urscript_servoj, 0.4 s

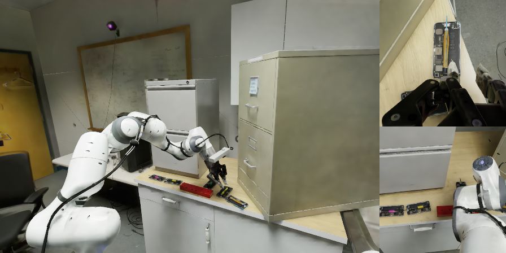R joints 34 40 -47 -95 -2 130 -76, 687 -162 101, 4 -48 -87, -95 25 -18, 33. Camera -193 -564 669, 80 56 -23, 57 -82 -4
servoj([0.6014, 0.6917, -0.8253, -1.6651, -0.0315, 2.2656, -1.3231])
rq_move(160)

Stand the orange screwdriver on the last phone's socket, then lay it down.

halt
